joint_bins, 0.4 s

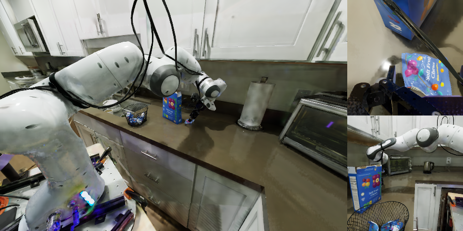R joints -14 63 16 -55 12 97 52, 693 50 28, -31 46 -83, 85 53 -2, 88. Camera 49 -421 448, 63 63 -45, 71 -70 1

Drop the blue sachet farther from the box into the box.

129 128 128 123 128 133 126 254
